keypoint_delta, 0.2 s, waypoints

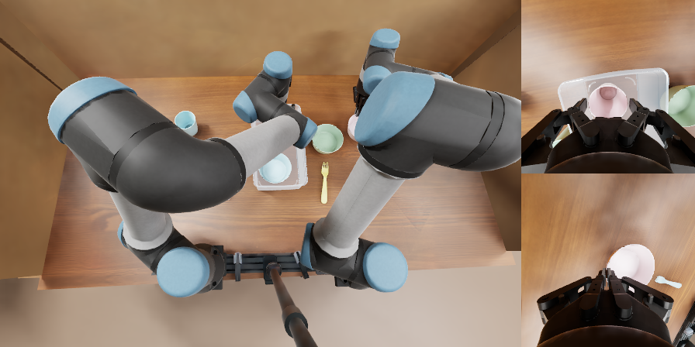R 373 853 518, 7 97 -22, 26 -23 -94, 3. L 44 830 469, 0 100 0, 99 0 -11, 85. Camera 918, 0 95 30, 100 0 0

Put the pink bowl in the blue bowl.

R474430486501498496499500505 L487466501504500500495500501
